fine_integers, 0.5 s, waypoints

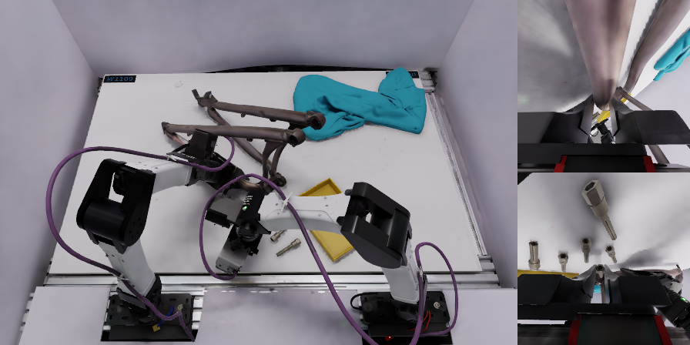R 211 58 40, 22 10 -97, 37 91 18, 17. L 339 90 30, 36 -44 -83, 65 -52 56, 30. Camera -176 24 953, 51 1 -86, 0 -100 -2
21054,5849,3985,5883,28736,2057,1730,33903,9040,3000,23194,10686,1966,3046

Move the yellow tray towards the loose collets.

22573,5586,3825,5876,28618,2310,0,33715,9130,2896,23219,10813,1800,0
